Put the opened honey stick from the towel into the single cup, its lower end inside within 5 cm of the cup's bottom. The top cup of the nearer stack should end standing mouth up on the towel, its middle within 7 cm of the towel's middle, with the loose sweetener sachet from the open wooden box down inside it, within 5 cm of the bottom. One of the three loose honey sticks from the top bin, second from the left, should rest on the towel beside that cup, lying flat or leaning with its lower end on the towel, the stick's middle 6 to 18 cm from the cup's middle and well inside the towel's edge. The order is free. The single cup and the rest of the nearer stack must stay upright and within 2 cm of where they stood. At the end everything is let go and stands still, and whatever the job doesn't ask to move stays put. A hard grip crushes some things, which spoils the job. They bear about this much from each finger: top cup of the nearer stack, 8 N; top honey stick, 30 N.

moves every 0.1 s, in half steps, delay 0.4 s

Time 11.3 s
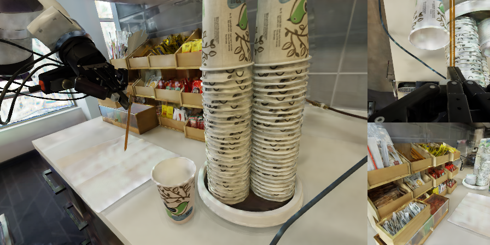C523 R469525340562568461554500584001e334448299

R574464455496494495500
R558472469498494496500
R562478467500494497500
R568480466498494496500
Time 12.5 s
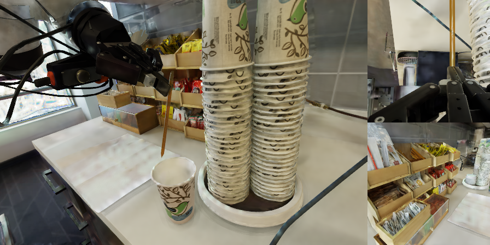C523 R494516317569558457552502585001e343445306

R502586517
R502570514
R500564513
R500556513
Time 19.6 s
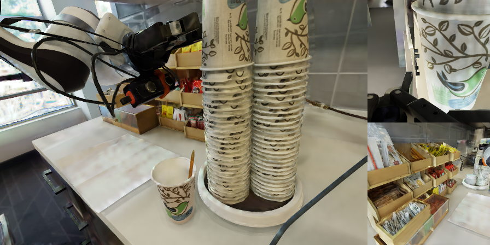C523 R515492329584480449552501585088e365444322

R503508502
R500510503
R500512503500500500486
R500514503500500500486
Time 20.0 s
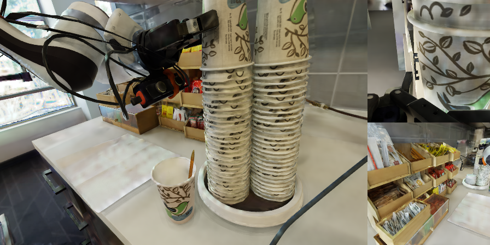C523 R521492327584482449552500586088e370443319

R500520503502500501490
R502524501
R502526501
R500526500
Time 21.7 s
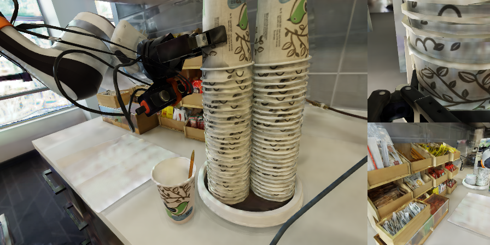C523 R521497327584483449552500585074e376443316

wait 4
R497506500
R499510502
R499508502
R499508502
R499508502
R499508502
R499508502
R500508500
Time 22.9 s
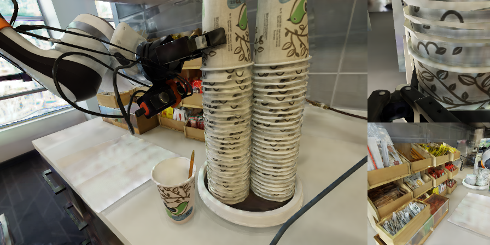C523 R521498327584482449552500586074e376443316

R500508500
R501508498
R501508498
R502508501
R502506501
R502506501
R502506501
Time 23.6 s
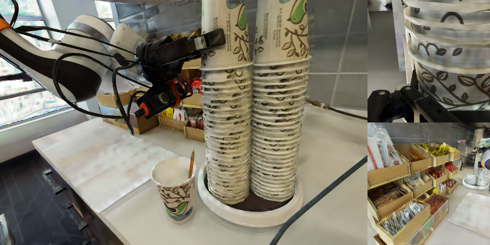C523 R521498327584482449552500586074e376443316

R502506501
R502506501
R502504501
R502504501
R502504501
R502504501
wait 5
R502508501
R502512501
R502512501
R500510500
R500510500
R500510500
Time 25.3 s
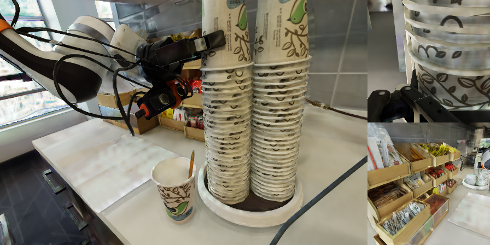C523 R521498327584482449552500585074e377443316

R500510500
R500510500
R500510500
R500510500
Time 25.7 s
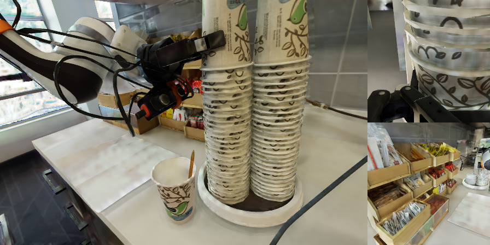C523 R521499327584481449552500585074e377443315

R500510500
R500510500
R500510500
R500510500
R500510500
R500490500
R500470500
R500434500
R500398500
R497356500
R496320502495502496500
R493342502495500494500
R490338503495500494500
R487338500495502494500
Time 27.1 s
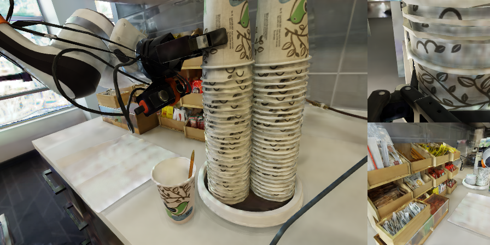C523 R522496327585486449551499586075e374443316

R488366499495502496500
R490394500495502496500
R490426500495502496500
R490446500
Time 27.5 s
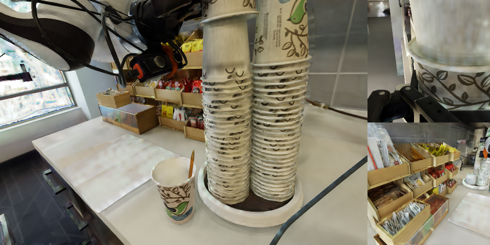C523 R522480327585485450550499586075e365443319

R491452498
R491452498
R493454500
R494464501
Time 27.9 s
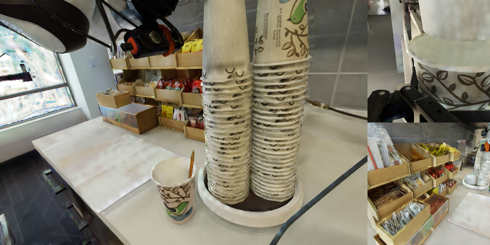C523 R522471327585485450551499586075e361444320

R494480501
R497496500
R501506498
R502508497
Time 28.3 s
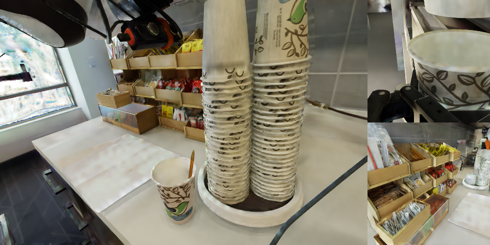C523 R521466327585483449551500586075e359444320

R502508497
R502508497
R502508497
R504508498
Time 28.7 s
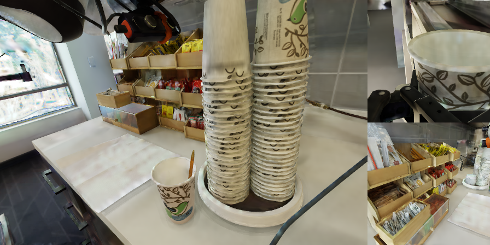C523 R521464327584482449551500586075e358445321

R503506500
R503504500
hold
hold
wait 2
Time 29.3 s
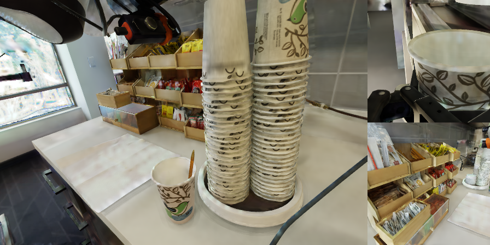C523 R521465327585483449551500586075e358445321

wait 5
R457498520482504511500
R414498541462506524500
R374504558445510536500
R346504562436512542500
R339520554426510545500
R343536542421510545500
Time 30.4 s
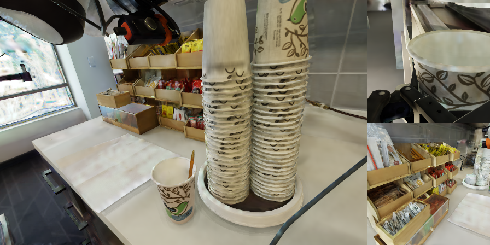C523 R520466328585484450552505585075e357445321

R358560528418508549500
R372576521417508550500
R382584521417508550500
R388588523417508550500
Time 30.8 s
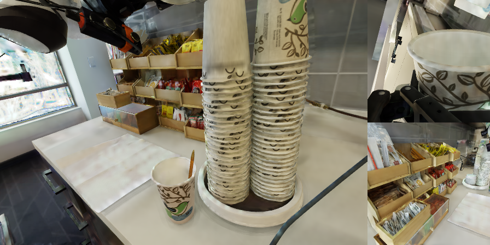C523 R502468341587487452549542577075e343449321

R390588527415506549500
R390588530415506549500
R396590529415504549500
R401590528417504550500
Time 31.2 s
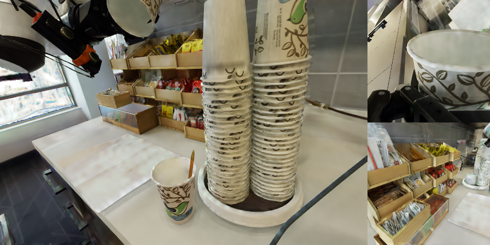C523 R485479348589491455534580550075e329454316

R414594525415502549500
R424600525414500551500
R438610526416498552500
R446616525416498552500
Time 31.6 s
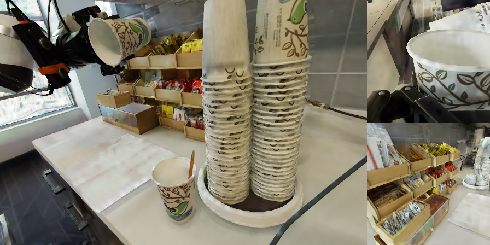C523 R469494354590495458511599511075e324455310

R458622523416496552500
R465626523416494552500
R472630521416494552500
R476632522417494550500
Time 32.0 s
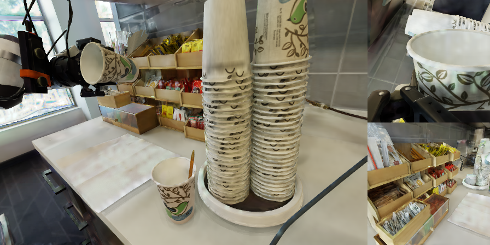C523 R458508359592498461488594468075e325454307

R480632523417492550500
R484630528417492550500
R487618530424492548500
R491590528445496539500
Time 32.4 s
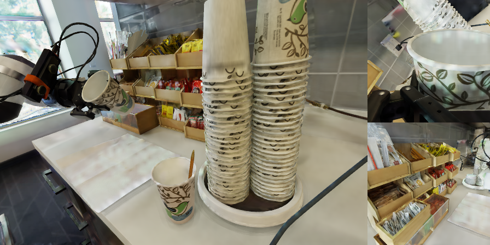C523 R452525363593505465471566431075e334450310

R492588531444496541500
R496552525461498528500
R497530520475498516500
R499510512488500506500
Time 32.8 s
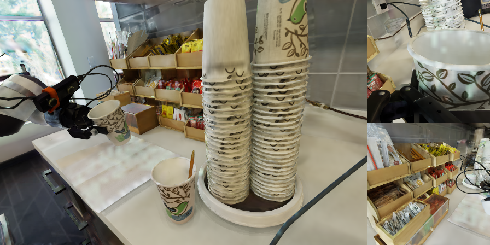C523 R448545365594510466465524410075e349446319

R500502510494500501500
R501498508
R502498507
R502496507
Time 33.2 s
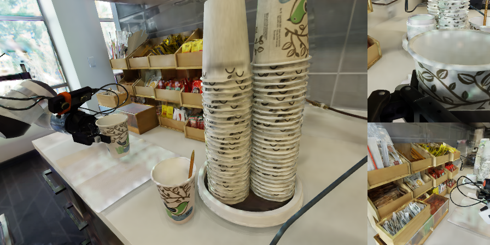C523 R448553368592518466465502406075e356446324

R502496504
R500496503
hold
hold
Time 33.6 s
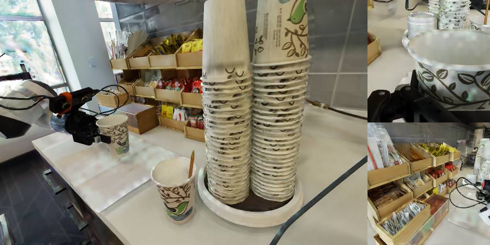C523 R447554368592518466465500406075e355447325

hold
R500522500
R498538499
R501540498
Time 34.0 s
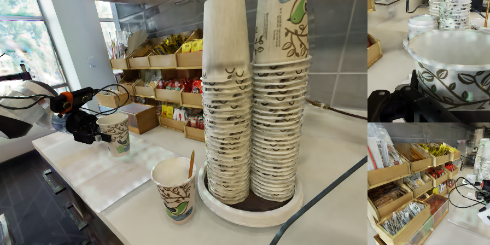C523 R448553369592516465465500406075e352448327

R504536498
R504530501
R503526502
R503520502504500495500
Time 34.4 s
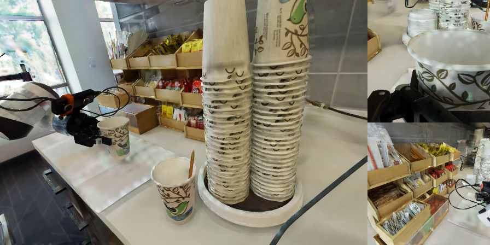C523 R447557369592519465465499406075e351449328

R503514502504500495500
R503512502504502495500
R503514502505502496500
R502516504505500496500
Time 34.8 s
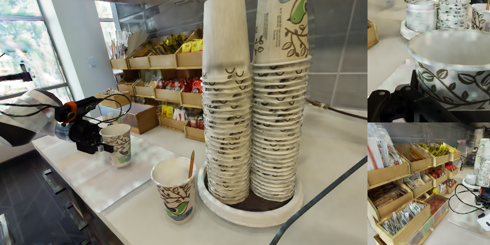C523 R447562368592519465465498406075e346453334

R504512505505500496500
R502510504505500496500
R502508504507500498500
R499508504508500499514
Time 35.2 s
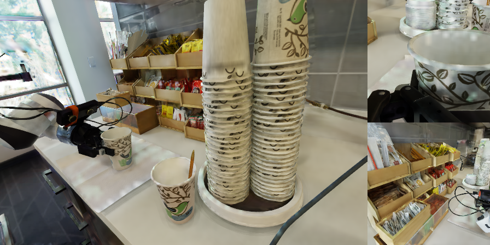C523 R447565368592518464464497407075e343456337

R499508504508500499514
R499506504508500499510
hold
hold
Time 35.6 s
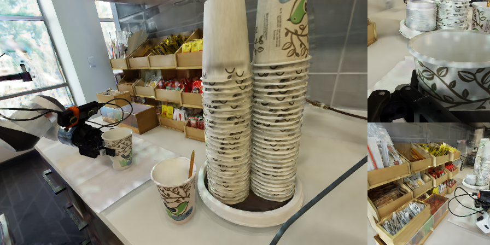C523 R448565368592516464464496407076e342457338

R502496501
hold
hold
hold
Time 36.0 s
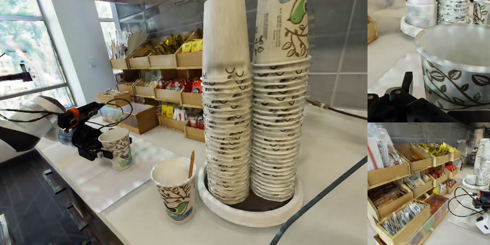C523 R448566369592518465464499407088e342458339

hold
hold
hold
hold
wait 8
